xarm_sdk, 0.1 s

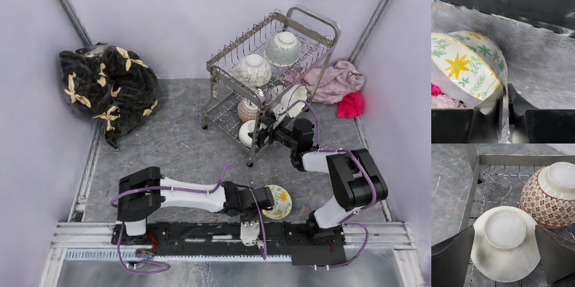R 376 -123 125, 65 75 -14, 76 -65 -1, 77. L 96 -112 58, 7 -44 -90, -3 90 -44, 5. Camera -170 9 954, 50 3 -87, 1 -100 -3
right.set_servo_cartesian([376.1, -122.8, 125.0, -174.3, -82.0, 43.5])
right.set_gripper_position(742)
left.set_servo_cartesian([96.3, -112.0, 58.1, -153.7, 2.9, -176.6])
left.set_gripper_position(46)

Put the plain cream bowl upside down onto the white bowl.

right.set_servo_cartesian([362.4, -134.3, 143.9, -171.1, -86.9, 41.8])
right.set_gripper_position(750)
left.set_servo_cartesian([83.0, -137.3, 84.7, -141.8, 4.7, -169.3])
left.set_gripper_position(0)
